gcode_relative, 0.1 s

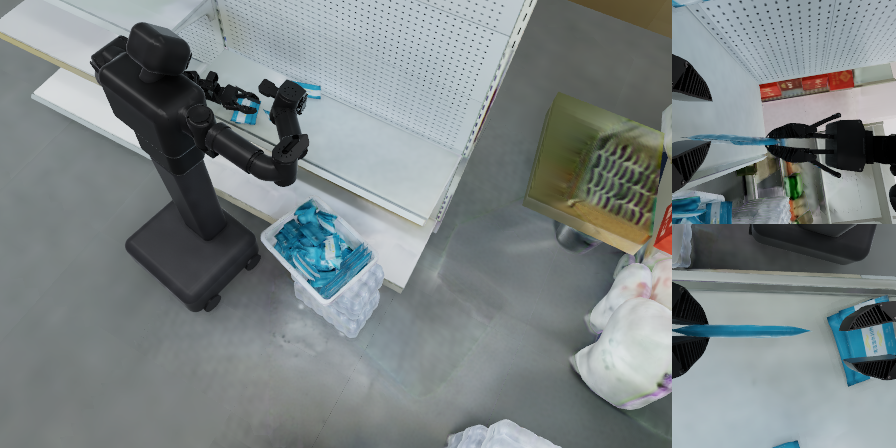R 347 -246 149, 12 30 -95, 97 18 18, 8. L 338 -79 112, 32 -95 1, -93 -31 -17, 33. Camera -527 -1177 1715, 37 28 -89, 64 -77 2

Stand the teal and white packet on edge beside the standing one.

T1 G91 G1 X8.0 Y11.4 Z-2.9 A-0.4 B-0.1 C2.7 S0.0
T2 G91 G1 X0.0 Y0.0 Z0.0 A0.0 B0.0 C0.0 S33.6
